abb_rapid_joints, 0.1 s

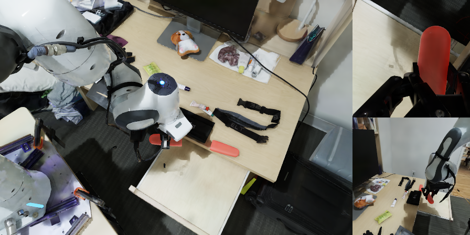R joints -9 22 -8 -142 9 164 19, 440 -150 69, -2 0 -100, 68 73 -2, 41. Camera 231 -433 931, 30 34 -89, 74 -67 0
MoveAbsJ [-9.0,21.8,-7.7,-141.7,8.9,163.7,18.6], vmax, fine, tool0;
g_MoveTo 40.7;

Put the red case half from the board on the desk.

MoveAbsJ [-2.7,21.2,-8.5,-142.2,10.9,164.3,30.3], vmax, fine, tool0;
g_MoveTo 0.9;
